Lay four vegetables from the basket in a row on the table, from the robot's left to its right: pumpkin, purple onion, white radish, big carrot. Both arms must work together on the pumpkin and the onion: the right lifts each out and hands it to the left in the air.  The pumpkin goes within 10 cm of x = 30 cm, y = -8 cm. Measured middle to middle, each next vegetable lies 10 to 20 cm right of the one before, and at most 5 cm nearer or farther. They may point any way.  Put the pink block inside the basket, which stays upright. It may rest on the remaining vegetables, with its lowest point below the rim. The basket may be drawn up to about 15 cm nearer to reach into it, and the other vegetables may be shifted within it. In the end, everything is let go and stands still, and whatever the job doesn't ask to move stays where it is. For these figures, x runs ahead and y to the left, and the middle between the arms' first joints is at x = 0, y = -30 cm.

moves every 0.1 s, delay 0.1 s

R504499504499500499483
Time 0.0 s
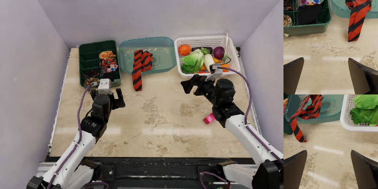C567 R554682344461536585588541523086 L460691330505549587599487501086

R508498507498500497483
R518496517496499493488
R527489528495499490500
R526485527497498491500
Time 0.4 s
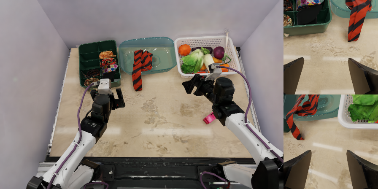C567 R556684345463541583589540521070 L460691330505549587599487501086

R528488526496497490500
R527494523494496489500
R530494527492496488500
R534497529492496487500
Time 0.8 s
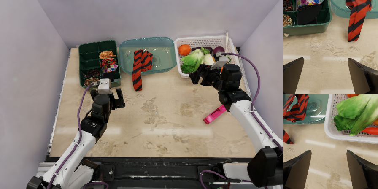C567 R565681355467548581593532519070 L460691330505549587599487501086

R535501527491496486500
R534505524491495486500
R534511524491496486500
R534515523491496487500
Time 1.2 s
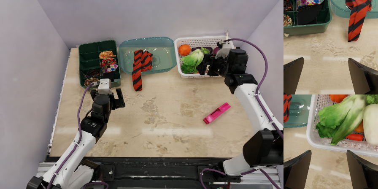C567 R575681365472558577596522518070 L460691330505549587599487501086

R534516523491496487500
R535518523492497487500
R535518522493497487500
R533517519493498488500
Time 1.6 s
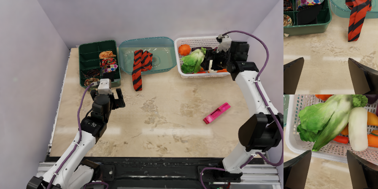C567 R583688373477567570597513520070 L460691330505549587599487501086

R527511514495499490500
R524508512496499492500
R522506509497499493500
R521503511498499493500
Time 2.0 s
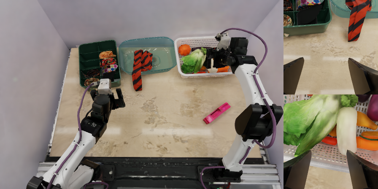C567 R589693378481573565598506521070 L460691330505549587599487501086

R520503509498500494500
R518503507498500495500
R516501506499500496500
R516500506499501496500
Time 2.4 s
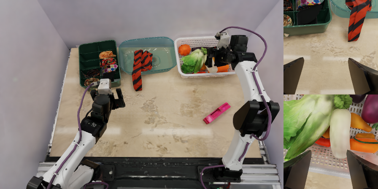C567 R593696381484576563597503522070 L460691330505549587599487501086

R516500507499501496500
R516500508499501496500
R514499506500501497500
R513499503
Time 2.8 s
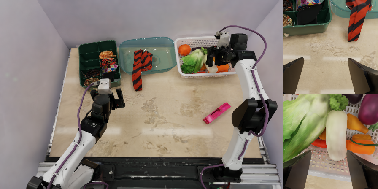C567 R594697383485577562597500522070 L460691330505549587599487501086

R511497501
R510496501
R509496501
R509496501
R508496501
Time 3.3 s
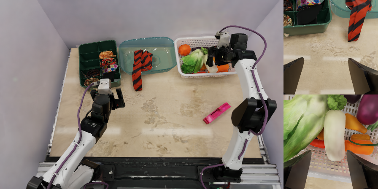C567 R595698383486577562598500522070 L460691330505549587599487501086

R506496501
R503496502
R500497502
R498499501
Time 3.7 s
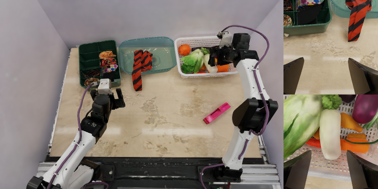C567 R598696383488577563598499521070 L460691330505549587599487501086

R498502500
R498503500
R498503500
R499503500
R499502499
hold
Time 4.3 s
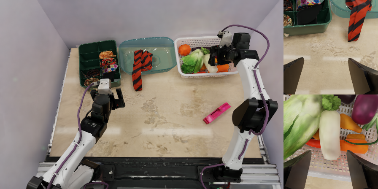C567 R598696383488577563598499521070 L460691330505549587599487501086

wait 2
R499505502500499500500
R499510504501498500500
R499522509503497499500
R499531512504496499500
R499531512504497500500
R499527513505497500500
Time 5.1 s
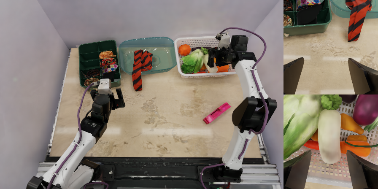C567 R598700384488577563597498522070 L460691330505549587599487501086

R498520513506497501500
R498516511505498501500
R497513510504498501500
R497513508503498501500
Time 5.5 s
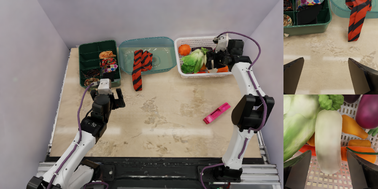C567 R598708386487576564597496523070 L460691330505549587599487501086

R497514506503498501500
R497514504502498501500
R497515504
R497511504
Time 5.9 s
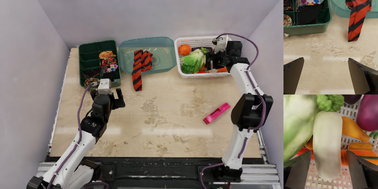C567 R598711387488575565597496523070 L460691330505549587599487501086

R496510503
R496511502
R496509502
R496508502
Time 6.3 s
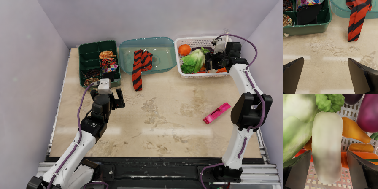C567 R598713387488575565597496523070 L460691330505549587599487501086

R496506502
R496506502
R496506501
R496506501
R496505501
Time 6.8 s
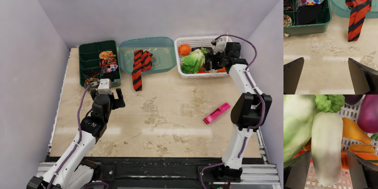C567 R598714388487574566597496524070 L460691330505549587599487501086

R497503501
R498501501501499501460
R499500500500499501460
R499499500500500500460
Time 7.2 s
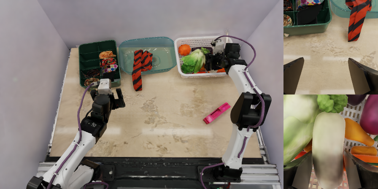C567 R598715388486574566597497525054 L460691330505549587599487501086

R499499499500500500460
R500499499500500500460
R500499499500500500460
hold
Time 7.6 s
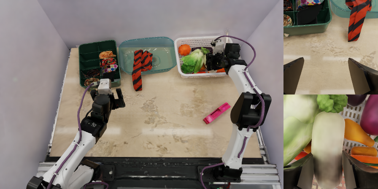C567 R598715388486574566597497525049 L460691330505549587599487501086

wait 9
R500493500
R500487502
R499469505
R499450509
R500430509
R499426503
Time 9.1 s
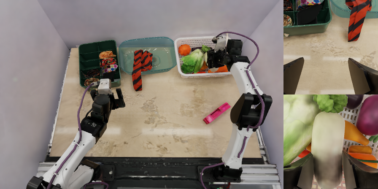C567 R598706390486573567597496525049 L460691330505549587599487501086

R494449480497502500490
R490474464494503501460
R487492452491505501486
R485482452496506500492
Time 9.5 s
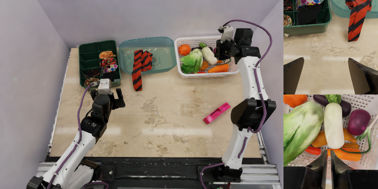C567 R597692386485574566597497525006 L460691330505549587599487501086

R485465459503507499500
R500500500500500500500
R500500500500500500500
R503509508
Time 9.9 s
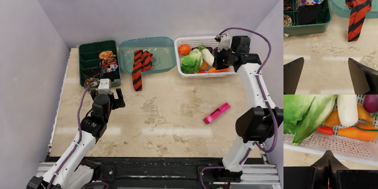C567 R591690374485577562597499525000 L460691330505549587599487501086

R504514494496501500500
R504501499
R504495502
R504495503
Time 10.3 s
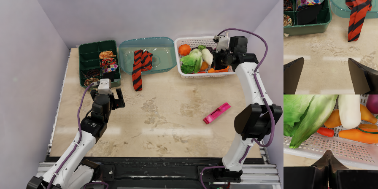C567 R591694374484579559597500525000 L460691330505549587599487501086

R504494503
R507492506503501499540
R509490510504501499540
R516485521509501499540
R521479532513501499532
R522485543516501498527
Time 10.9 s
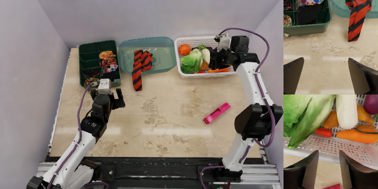C567 R593692375485578561597499524047 L460691330505549587599487501086

R518495548516501498516
R512504545513501498500
R507505537510500499500
R505502533510500499500
